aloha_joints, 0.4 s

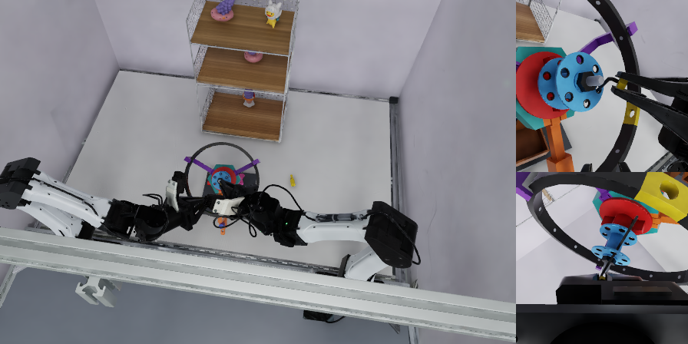R joints 78 78 41 26 27 -51, 162 -10 239, 62 76 -18, -53 24 -82, 8. L joints -92 73 39 12 -46 -50, 114 36 218, 70 -66 -26, -48 -71 52, 14. Camera -390 -180 1202, 53 7 -84, 15 -99 1
[-1.601, 1.279, 0.687, 0.207, -0.801, -0.880, 0.15, 1.360, 1.356, 0.707, 0.459, 0.464, -0.897, 0.08]

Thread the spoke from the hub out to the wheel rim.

[-1.601, 1.279, 0.687, 0.207, -0.801, -0.880, 0.15, 1.353, 1.360, 0.717, 0.393, 0.479, -0.859, 0.00]
